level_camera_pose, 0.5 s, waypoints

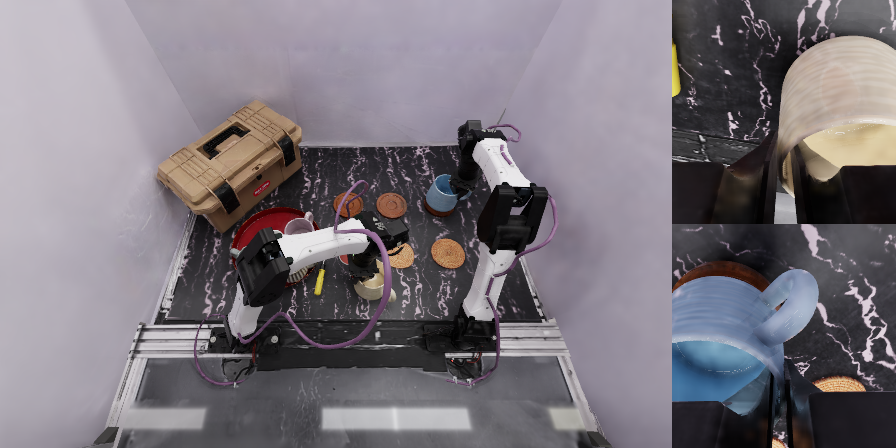R 387 756 558, 28 95 15, 74 -11 -66, 6. L 42 778 280, -13 99 11, 99 12 11, 7. Camera 852, -2 86 51, 100 3 0
R597689389528595515574489434006 L511695320487599511599512511007

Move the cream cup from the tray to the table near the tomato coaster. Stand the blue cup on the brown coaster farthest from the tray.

R597693390528595514574488434019 L511698320487599511599512511022
